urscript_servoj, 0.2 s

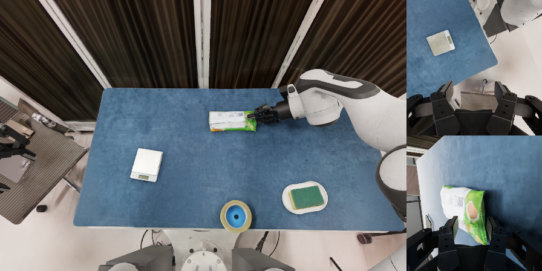R joints -38 49 30 -102 36 124 -87, 609 -205 37, -1 81 -59, 0 -59 -81, 43. L joints 12 -47 6 -139 5 92 88, 281 358 432, 0 0 -100, -89 46 0, 60. Camera 194 -12 846, 38 2 -92, 3 -100 0
servoj([-0.6553, 0.8633, 0.5182, -1.7797, 0.6344, 2.1727, -1.5106]) # right
rq_move(126) # right
servoj([0.2074, -0.8234, 0.1056, -2.4270, 0.0786, 1.6065, 1.5384]) # left
rq_move(74) # left

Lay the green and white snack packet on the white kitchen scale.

servoj([-0.6607, 0.8585, 0.5264, -1.8054, 0.6575, 2.2102, -1.5238]) # right
